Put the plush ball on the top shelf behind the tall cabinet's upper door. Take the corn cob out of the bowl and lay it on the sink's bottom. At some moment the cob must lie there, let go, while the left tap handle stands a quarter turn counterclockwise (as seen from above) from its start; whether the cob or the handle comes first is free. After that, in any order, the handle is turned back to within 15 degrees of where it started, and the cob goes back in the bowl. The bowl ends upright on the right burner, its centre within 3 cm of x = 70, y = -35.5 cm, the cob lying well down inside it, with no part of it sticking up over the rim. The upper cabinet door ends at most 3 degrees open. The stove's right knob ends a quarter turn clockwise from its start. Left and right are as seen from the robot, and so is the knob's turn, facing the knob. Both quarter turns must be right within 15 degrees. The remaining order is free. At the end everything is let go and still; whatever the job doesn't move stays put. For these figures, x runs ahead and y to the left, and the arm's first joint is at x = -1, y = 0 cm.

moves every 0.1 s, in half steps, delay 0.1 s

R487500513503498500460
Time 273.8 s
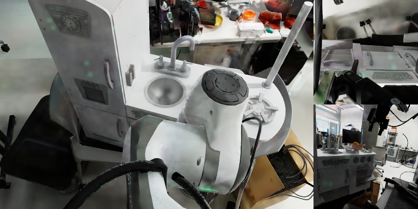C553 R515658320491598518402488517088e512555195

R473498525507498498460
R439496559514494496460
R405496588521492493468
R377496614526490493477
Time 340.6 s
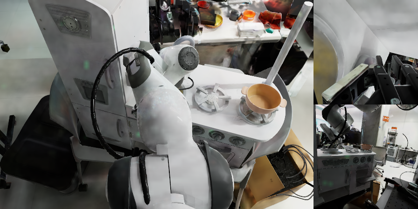C553 R496686438471567568473426562021e505614283

R513508487513472467500
R515506484516470464500
R518504481514470463500
R519504479512468461500
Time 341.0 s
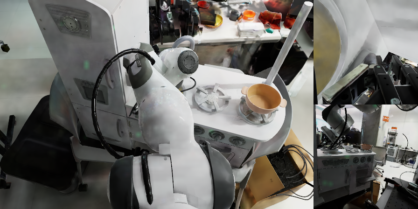C553 R497687438472566570457427552021e505614283

R522504479512468461495
R522504479512468459495
R520504480512468459500
R520506480512470459500
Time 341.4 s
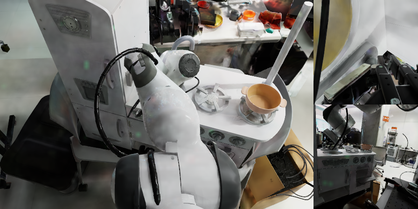C553 R499686437474564572436433537016e507612283

R518504484511470460500
R517502485511468460500
R514502486509468459500
R514500486509468459500
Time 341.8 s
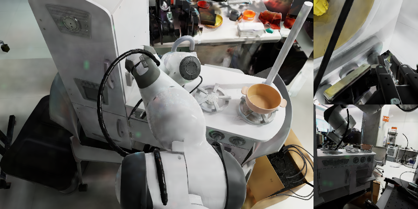C553 R501687437476564573421443523016e509612283

R513500487511468457500
R513498487512468459500
R511498489511468460494
R511498489509468459494
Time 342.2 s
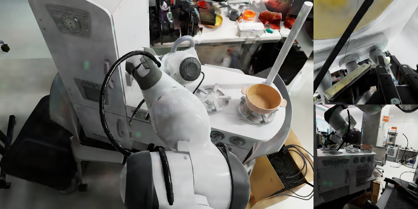C553 R503687436477563574410458508015e511611283

R513498490509468459500
R513498490511468457500
R510500490511468457500
R512500491509468459500
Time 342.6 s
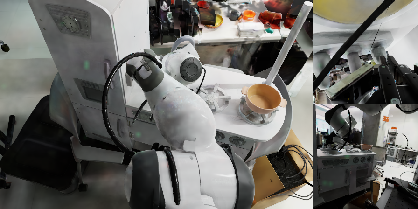C553 R504686436478563574403475493010e513611283

R512500491509468459500
R513500493509468459500
R512500494511468457500
R512502494511468457500
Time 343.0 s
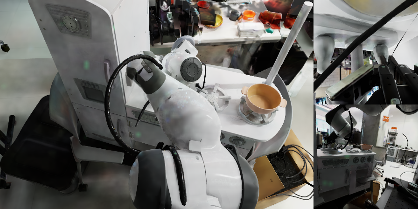C553 R505686437479563575403494478010e515611283

R511504496511470457500
R511504496509470459500
R512506497510472462500
R512506497509474466500
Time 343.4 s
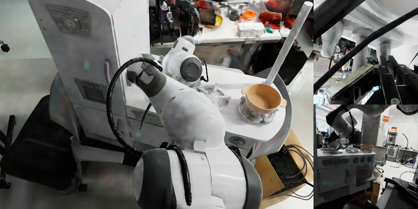C553 R505685437480563575407513465010e516611282

R511506496506482477500
R510508497502490484500
R508508496501494488500
R507510498502496491500
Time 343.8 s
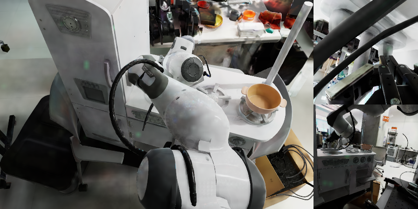C553 R506685437480562576412522459010e518611282

R507510498501496493500
R505510497501496493500
R507508498499496494500
R506506499
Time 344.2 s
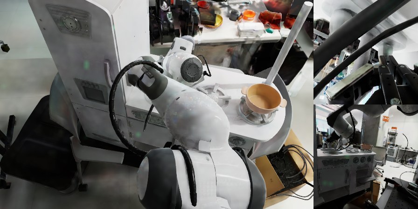C553 R506685436481563576413524458010e518611282

R504504501
hold
hold
hold
